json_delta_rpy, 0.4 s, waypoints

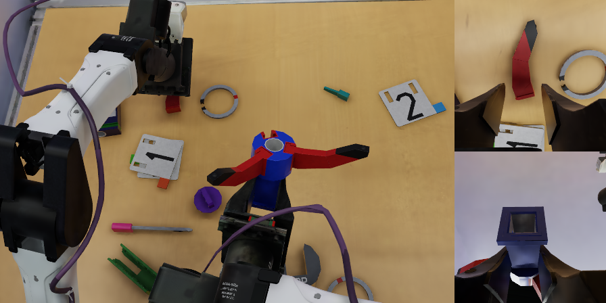R 254 23 231, 92 -16 -35, 19 98 5, 31. L 518 214 47, 51 -3 -86, -7 -100 0, 46. Camera 2 -2 854, 43 12 -90, 6 -99 -10

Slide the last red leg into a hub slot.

{"right": {"position": {"x": -0.2, "y": 0.2, "z": -0.1}, "grip": 0.19}, "left": {"position": {"x": 6.5, "y": 3.7, "z": -22.7}, "rotation": {"roll": -1.0, "pitch": 0.5, "yaw": 0.5}, "grip": 0.56}}
